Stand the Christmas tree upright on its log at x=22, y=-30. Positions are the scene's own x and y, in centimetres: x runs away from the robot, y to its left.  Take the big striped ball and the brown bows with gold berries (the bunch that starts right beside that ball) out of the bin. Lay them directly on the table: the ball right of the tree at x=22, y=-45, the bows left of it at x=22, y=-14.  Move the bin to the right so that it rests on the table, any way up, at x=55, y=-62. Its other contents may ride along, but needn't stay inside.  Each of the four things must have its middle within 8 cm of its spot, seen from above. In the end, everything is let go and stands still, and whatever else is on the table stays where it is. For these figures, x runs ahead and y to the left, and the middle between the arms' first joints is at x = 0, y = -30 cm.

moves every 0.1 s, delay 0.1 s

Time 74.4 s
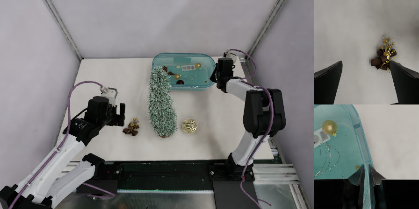C560 R579689408516554582594518470008 L446678340513567573598501482083

R530506497499496498493
R533507497499497498493
R533507498498496498493
R538507497498496499493
R528507498498495499493
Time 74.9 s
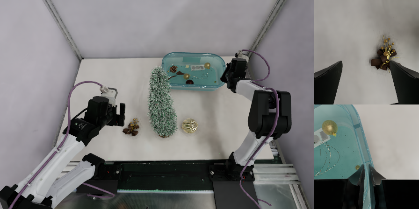C560 R594689407517554582593518468008 L446678340513567573598501482083

R532507497498497499493
R532507498498496499493
R536507498498496499493
R527507500498495499493
R530509501498496499493
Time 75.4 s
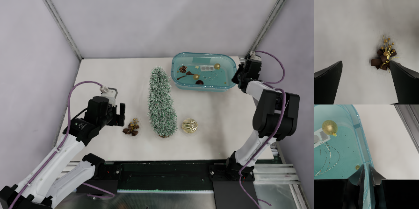C560 R609689404521554581592518465008 L446678340513567573598501482083

R526511504498495499493
R524512506499494500493
R522513507499494500493
R516516507498495500493
R510522507496495500493
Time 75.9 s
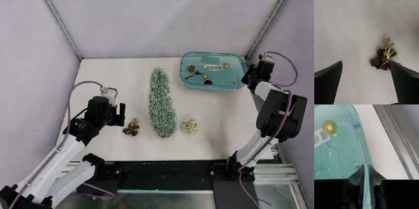C560 R620687403523552582592517464008 L446678340513567573598501482083

R505526508496494501493
R504527509496494501493
R506527508497494501493
R507525507497495501493
R507524507497495500493
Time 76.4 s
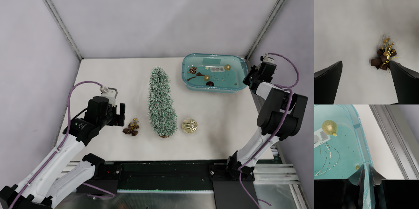C560 R622690403522553582592517465008 L446678340513567573598501482083

R506525506497495501493
R504525506496495501493
R502524506496495501493
R500522505496495501493
R499520506496495501493
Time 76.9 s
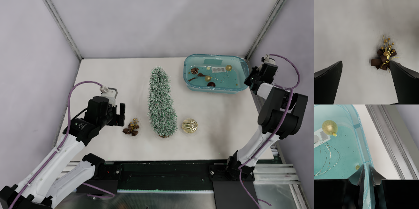C560 R624692403522552582592517465008 L446678340513567573598501482083

R499520505496495501493
R499520505496495501493
R499519504496496501493
R499515501497497501493
R499507500
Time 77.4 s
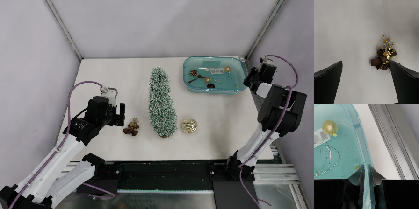C560 R624695405518554582593517468008 L446678340513567573598501482083

R500505499
R500505498
R500505498
R501505497
R501505497
R501505497
R501505497
R501505497
R500505498
R501505497
R500505498498501500540
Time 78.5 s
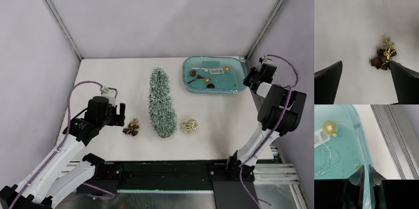C560 R623695405517554583594517469008 L446678340513567573598501482083

R500505498498501500540
R500504497498501500540
R500502497499501500540
R500501498499501500537
R500501498499501500524
